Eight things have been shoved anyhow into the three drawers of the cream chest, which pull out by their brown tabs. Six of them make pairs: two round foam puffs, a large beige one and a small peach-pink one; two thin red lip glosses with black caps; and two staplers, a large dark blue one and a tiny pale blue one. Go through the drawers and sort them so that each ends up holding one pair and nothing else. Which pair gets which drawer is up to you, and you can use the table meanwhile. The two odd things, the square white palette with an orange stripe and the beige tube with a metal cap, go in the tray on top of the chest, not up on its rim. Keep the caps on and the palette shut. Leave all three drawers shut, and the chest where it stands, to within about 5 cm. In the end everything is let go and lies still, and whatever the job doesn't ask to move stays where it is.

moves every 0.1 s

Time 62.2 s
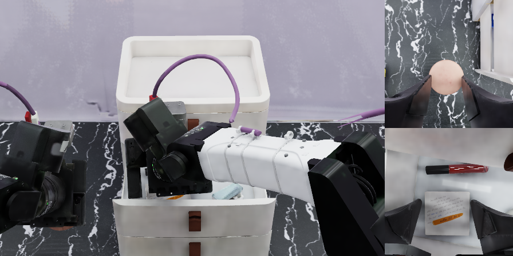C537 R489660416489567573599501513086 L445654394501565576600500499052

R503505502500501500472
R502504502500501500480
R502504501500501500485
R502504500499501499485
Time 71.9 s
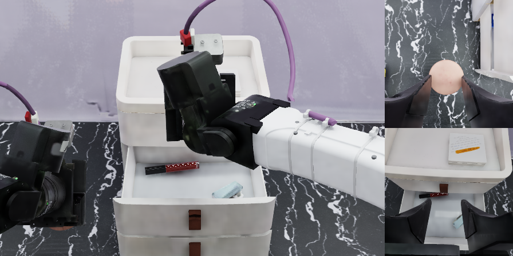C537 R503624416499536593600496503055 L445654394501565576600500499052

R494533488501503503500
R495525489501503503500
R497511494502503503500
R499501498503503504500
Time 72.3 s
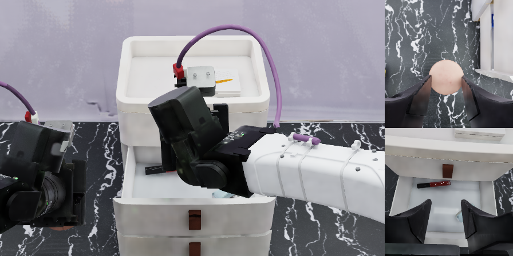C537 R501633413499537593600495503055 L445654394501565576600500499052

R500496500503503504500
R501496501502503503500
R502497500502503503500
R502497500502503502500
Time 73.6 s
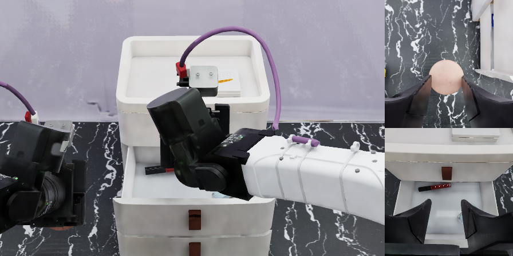C537 R501632413501534594600498500055 L445654394501565576600500499052

R499510537
R498515543499498499500
R496516539498498498494
R493512533498497498494
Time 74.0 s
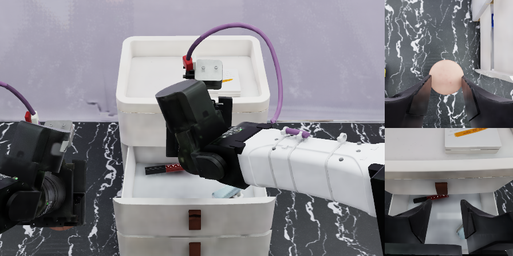C537 R503635423503534594600499497051 L445654394501565576600500499052

R493507522498496498493
R494505515499497498500
R495505511499497498500
R495507509498497498500
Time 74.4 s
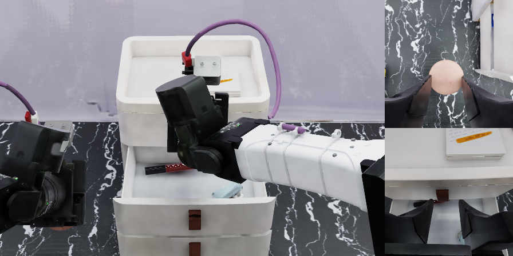C537 R503635425503534594600500497046 L445654394501565576600500499052

R495507509498497498494
R496507509498497498494
R497507508498497498488
R499507505498498498488
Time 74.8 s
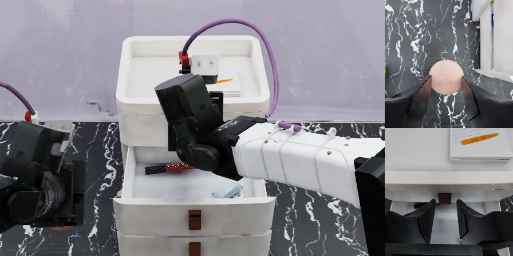C537 R502636427501535594600499499035 L445654394501565576600500499052

R499503502499499499488
R499500500500499500488
R500499499500500500488
R500499499500500500488
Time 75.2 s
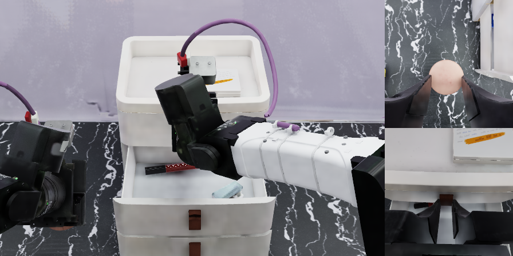C537 R501637428500536593600498501020 L445654394501565576600500499052

R502499499500501500489
R502499499500501499494
R502499499500501499494
R504501482500503499494
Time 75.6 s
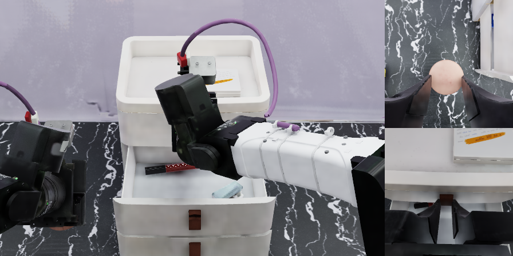C537 R501637428500536593600498501020 L445654394501565576600500499052

R505503466500504499504
R508504446500504499500
R511504431499505498500
R511504427499504498500
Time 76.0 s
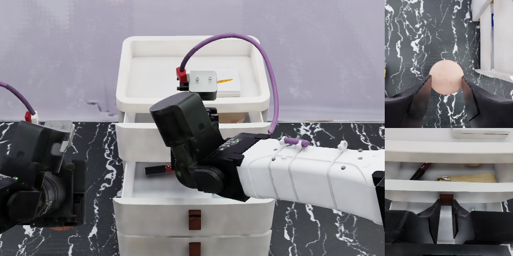C537 R501637414501535594600498500020 L445654394501565576600500499052

R511503428499504498500
R510502434500503499500
R509501439
R507500451500502499500
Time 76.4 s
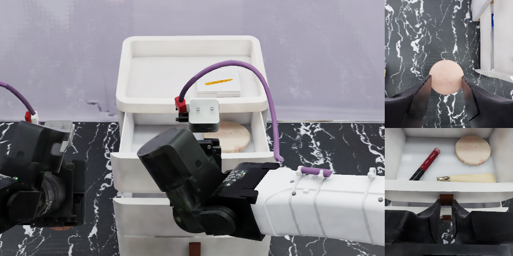C537 R501637395501535593600497500020 L445654394501565576600500499052

R505498460500501500500
R503498474501500500500
R502497484
R502497489
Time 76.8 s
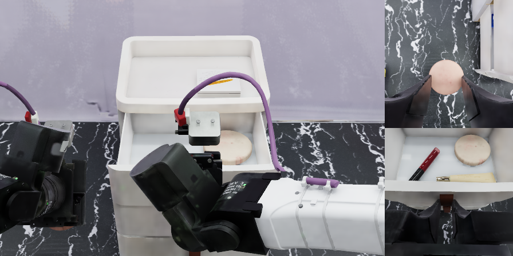C537 R501637390502536593600497499020 L445654394501565576600500499052

R502496490
R502496490501499500523
R502496490501499500523
R502497490501499500519
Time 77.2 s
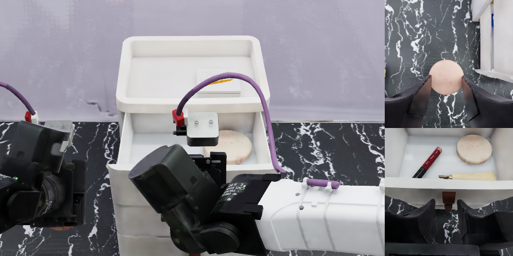C537 R500636389500535593600498500041 L445654394501565576600500499052

R505498493
R506500495
R506503497
R504504499
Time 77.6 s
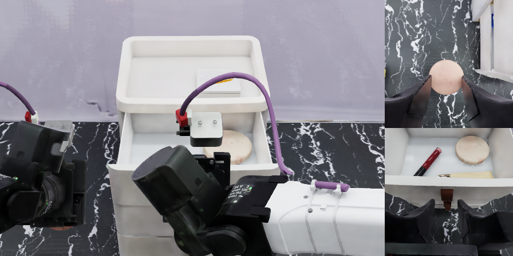C537 R501635387500535594600498500042 L445654394501565576600500499052

R507505484497500496500
R510504469495500493500
R511484475488499493500
R513462489482500494500
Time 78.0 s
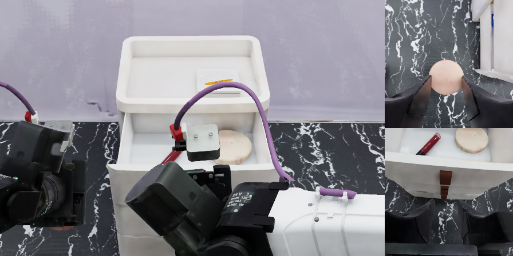C537 R503634380501540592600491503042 L445654394501565576600500499052

R510438511481502498500
R507433520480502500500
R500457522483501500500
R492476522486500500500
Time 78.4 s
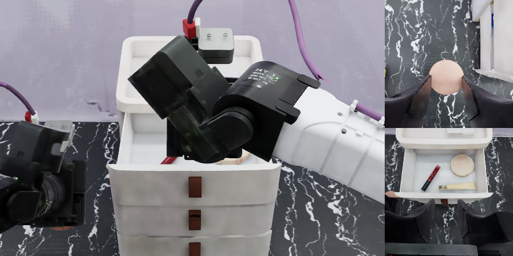C537 R503607388502547588600499499042 L445654394501565576600500499053

R492498512488499499500
R493507505491498499500
R497512500492498499500
R497509500494499500500
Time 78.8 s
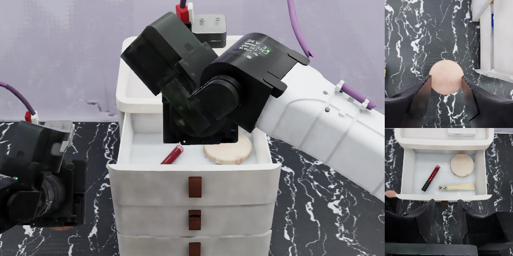C537 R503606390503552585600496499042 L445654394501565576600500499053

R495507502496499502500
R494505504497499503500
R494505504498499502500
R495503504
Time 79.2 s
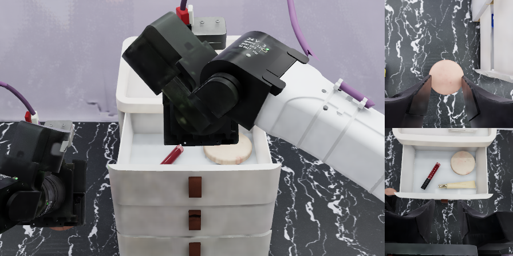C537 R502608390502555584600496500042 L445654394501565576600500499053

R495501503
R497498501
R499497501
R500496501
R500496501
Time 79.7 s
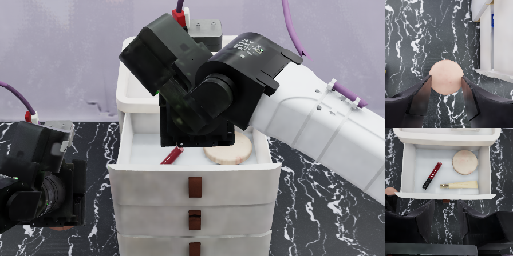C537 R501609390501556583600496501042 L445654394501565576600500499053

R500496500
R501497500
R501497500
R501498500
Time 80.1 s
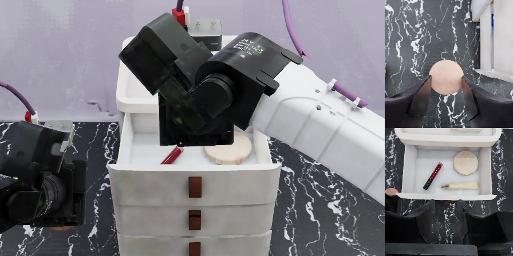C537 R501608391501555583600497501042 L445654394501565576600500499053

R502498499
R502498499
R502498499
R492500515500500505500
R481503530499500510500
R473511553498501514500
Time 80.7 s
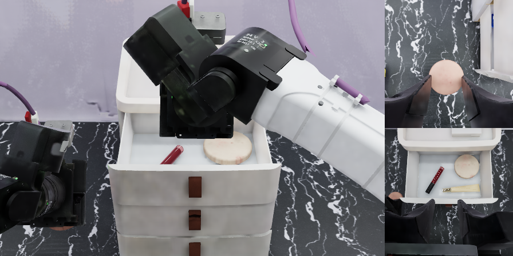C537 R500606395499554584600503499042 L445654394501565576600500499053

R466524568496502514500
R469537566494502509500
R473540558494502506500
R481529533495500504500
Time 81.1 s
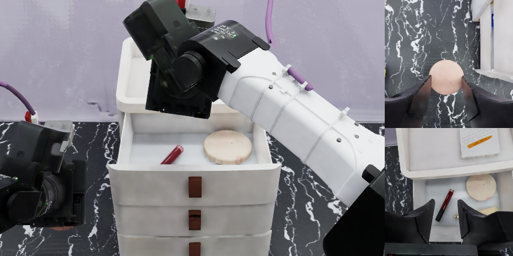C537 R494615416499556583599512493042 L445654394501565576600500499053

R487515513497498503500
R493507500497497502500
R494503498498498502500
R495503498
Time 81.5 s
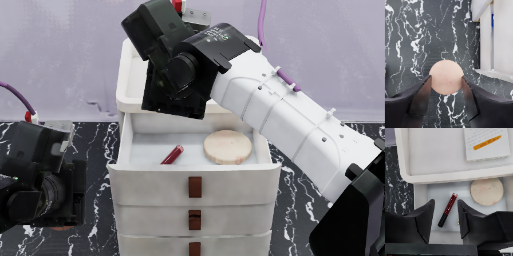C537 R493617418498557582599514493042 L445654394501565576600500499053

R495503498
R496502498
R497502499
R498502499
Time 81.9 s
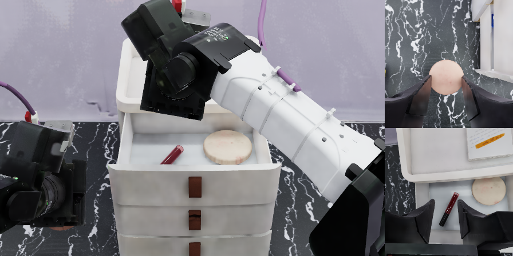C537 R492617418497558582599515493042 L445654394501565576600500499053

R499502500
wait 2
R503516502497502498500
R507531504494504497500
R507545503490504494500
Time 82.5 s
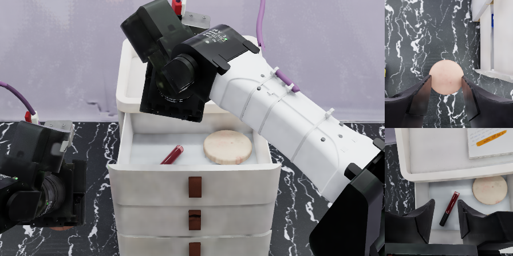C537 R492620418498559580599515492042 L445654394501565576600500499053

R508556502488503491500
R505552502489502491500
R505551501489501491500
R504543502491501493500
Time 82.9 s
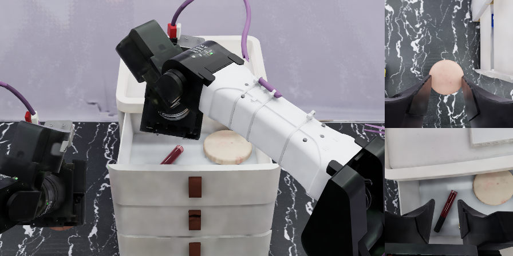C537 R492631419501565576599509490042 L445654394501565576600500499053

R504537502493501494500
R506532501495501495500
R506530501496501495500
R506529501496501496500
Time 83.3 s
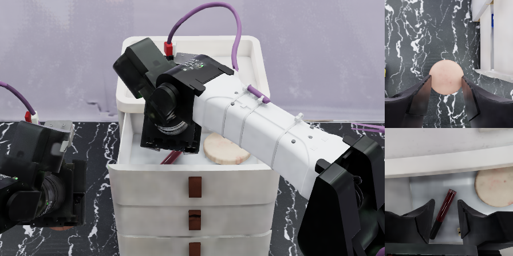C537 R492639418504569572599504490042 L445654394501565576600500499053

R505522501498501497500
R505515502
R506511501
R506507499
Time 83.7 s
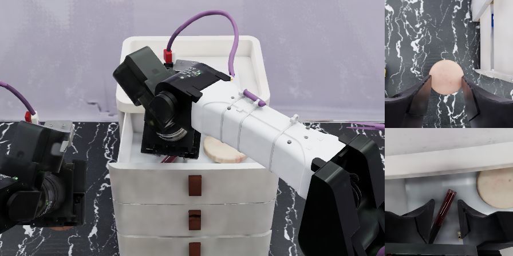C537 R492642419505568573599504489042 L445654394501565576600500499053

R506507497498501498500
R506507497497501498500
R506507497497501498500
R506507497497500498494
R506507497497500498494
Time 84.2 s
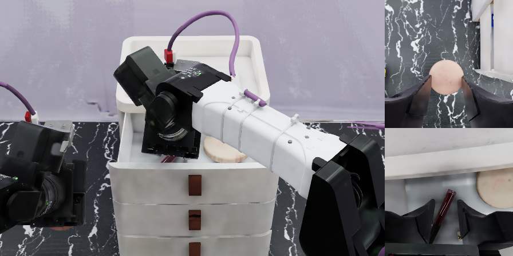C537 R493642419505568573599504489039 L445654394501565576600500499053

R505507497497500498489
R503507497497500498489
R503507497498500498489
R500507496498499499489
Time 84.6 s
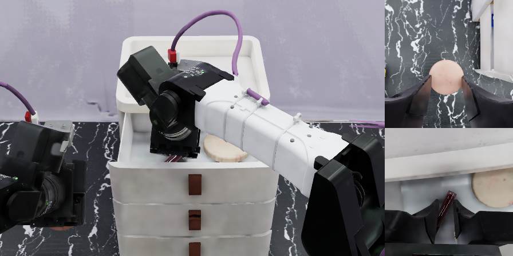C537 R494642419507569572599503488025 L445654394501565576600500499053

R499506496498499499489
R498506497498499499489
R497505498499499499490
R496505499499499500492
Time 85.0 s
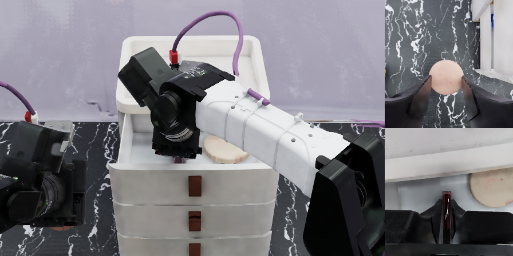C537 R495642419508569572599502487015 L445654394501565576600500499053

R496505499499499500492
R497504500499499500495
R497504500499499500495
R497504500499499500504
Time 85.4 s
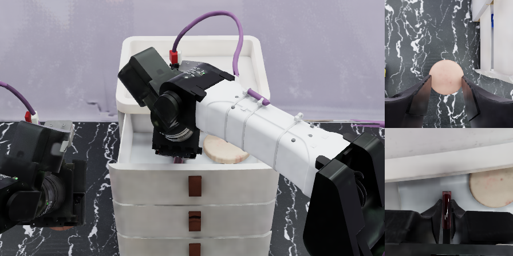C537 R495642419508569572599502487015 L445654394501565576600500499053

R497504500
R500497498498499499500
R502490495497499498500
R500482498499499500500
R500474500501500501500
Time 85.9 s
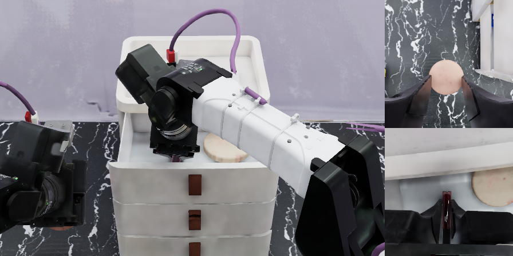C537 R494642418507571570599502489015 L445654394501565576600500499053

R499454502509500505500
R498433504516501510500
R501419503520502512500
R503404502523502514500
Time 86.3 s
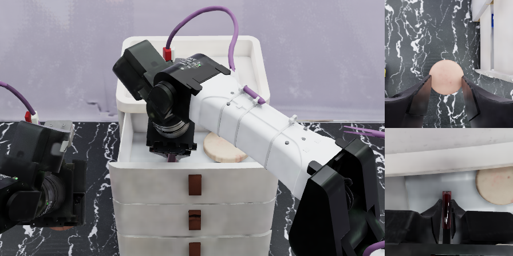C537 R492640418504572569600503491015 L445654394501565576600500499053

R504407503523502514500
R505416505521503513500
R506430507519503510500
R507444507516504507500
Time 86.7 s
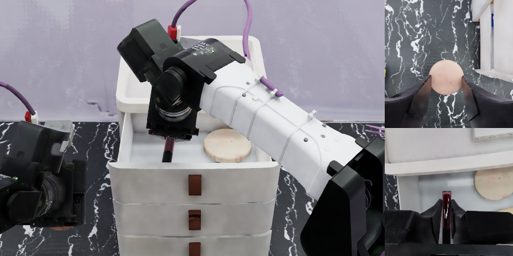C537 R492630417499568574599510492015 L445654394501565576600500499053

R506450507515504506500
R507450507514504506500
R507451506514504506500
R508455505513503505500
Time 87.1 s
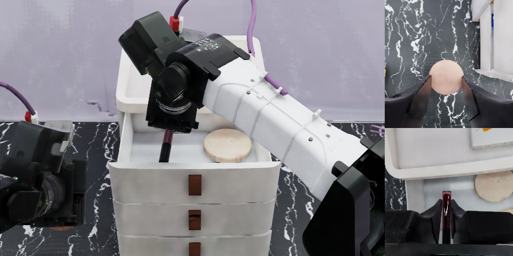C537 R491624418497563578599515491015 L445654394501565576600500499053

R507466503509503503500
R505484502505502500500
R501505502
R499520501496500495500
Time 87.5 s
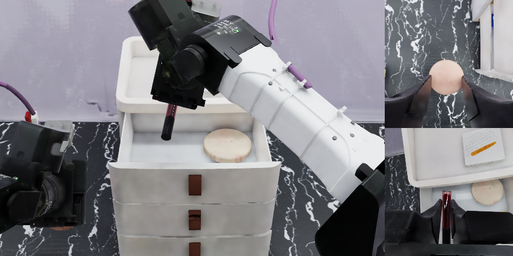C537 R493612419497554584597521491015 L445654394501565576600500499053

R498522500495499496500
R498522500495499496500
R499521500495499496500
R499517501496499497500
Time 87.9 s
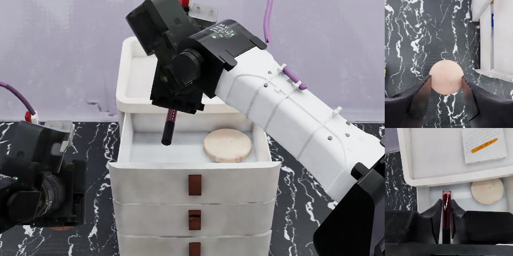C537 R493615419498556583598518490015 L445654394501565576600500499053

R499511500497500498500
R500504499
hold
R500495499
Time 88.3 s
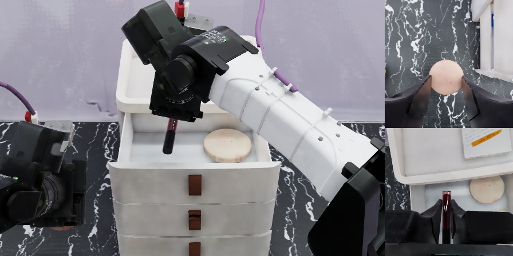C537 R493620419500559581599514490015 L445654394501565576600500499053

R499491500502500503500
R498491500502500503500
R498491500502500503500
R498491500502500503500
R498492500502500503500
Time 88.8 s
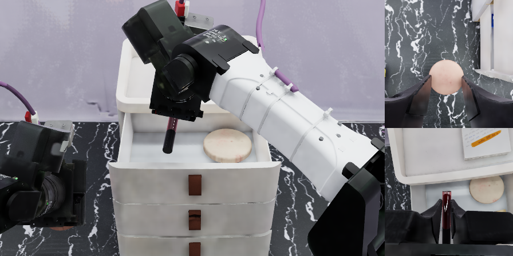C537 R493619419500559581598514490015 L445654394501565576600500499053

R499493500501500503500
R499494500
R499494500
R500494500
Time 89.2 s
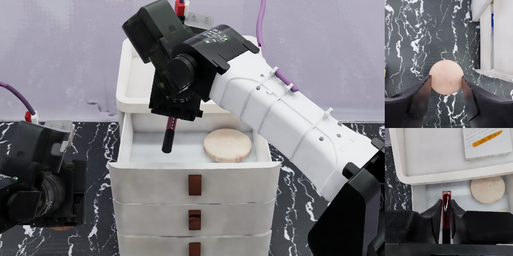C537 R493619419499559581598515490015 L445654394501565576600500499053

R500494500
R501496500
R501497500
R501498500
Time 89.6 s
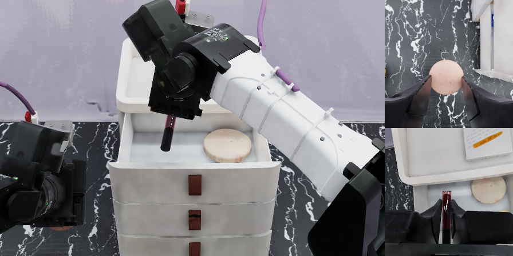C537 R493618419499558581598516490015 L445654394501565576600500499053

R501498500
R501498499
R514496500501498500500 L499490489497498502500
R526495500 L498479478494496504500
R548491496500497500500 L502454471494495504500
R565484498501497499500 L504430469497493503500
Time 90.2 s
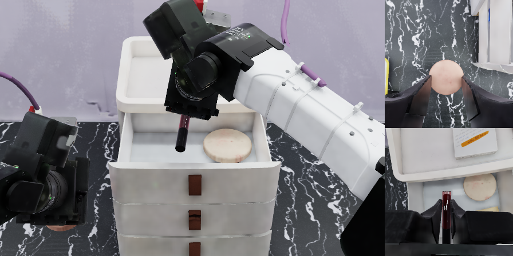C537 R501615416497558581598518491015 L447646389500568573600502499053

R573487498501496499500 L506417470500491501500
R574492496501495498500 L505418469501490501500
R570504495500494497500 L515427482501489501500
R567514496499493496500 L525435497502487500500
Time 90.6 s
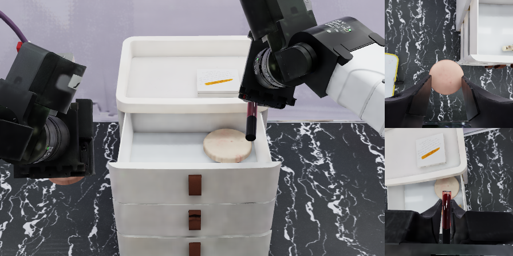C537 R528608413496556583597521490015 L455616384501561579600496502053

R567523497499493496500 L540461525502485499500
R568528497498494496500 L548484543502484498500
R559527497498495496500 L547509553500483500500
R550523499498496496500 L546514557501484499500
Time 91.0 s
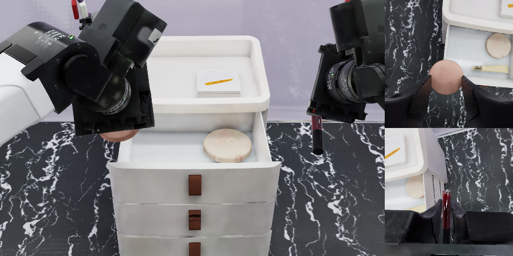C537 R551612409499556583597520488015 L473610398494560580599494513053

R527519502498496497500 L542519555503486499500
R512518504497497497500 L539523552503488499500
R501518505497497497500 L524535541500491502500
R499518505496497497500 L514543534497495503500
